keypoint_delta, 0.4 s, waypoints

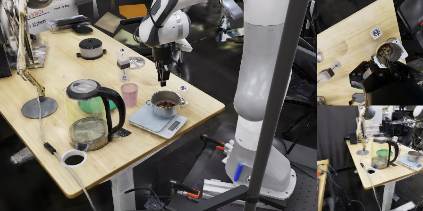R 9 773 1221, 0 100 0, 27 0 -96, 39. Camera 905, 0 59 81, 100 1 0

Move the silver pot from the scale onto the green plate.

R496554499497499505499500497
